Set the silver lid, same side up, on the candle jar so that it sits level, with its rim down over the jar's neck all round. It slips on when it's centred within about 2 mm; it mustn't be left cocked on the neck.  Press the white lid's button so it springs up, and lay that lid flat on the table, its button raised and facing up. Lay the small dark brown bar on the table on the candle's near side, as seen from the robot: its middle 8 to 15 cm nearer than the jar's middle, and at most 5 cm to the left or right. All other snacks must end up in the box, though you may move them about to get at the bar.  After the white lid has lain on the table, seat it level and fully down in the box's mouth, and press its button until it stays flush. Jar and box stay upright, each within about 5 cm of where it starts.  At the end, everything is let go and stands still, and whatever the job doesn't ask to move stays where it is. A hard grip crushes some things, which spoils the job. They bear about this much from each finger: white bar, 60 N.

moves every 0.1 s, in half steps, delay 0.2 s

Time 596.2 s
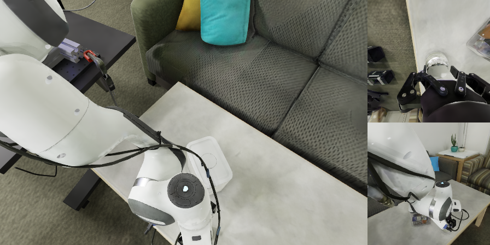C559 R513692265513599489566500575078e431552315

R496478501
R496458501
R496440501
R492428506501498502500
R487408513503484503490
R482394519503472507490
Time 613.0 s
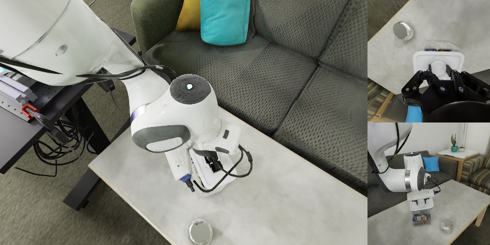C559 R521659310520598500466507594051e434512317

R484474508
R485476507
R488482504
R491490505
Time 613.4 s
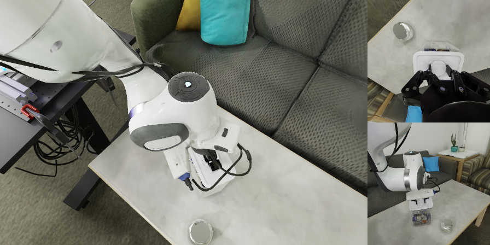C559 R520657311520598501466506594051e433511317

R495498504
hold
R503504500
R503504497
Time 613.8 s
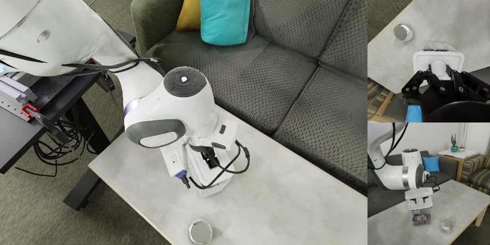C559 R519655311519598501466506594051e432508316

R503504497
R503504497
R503504497
R506504498
R506504498
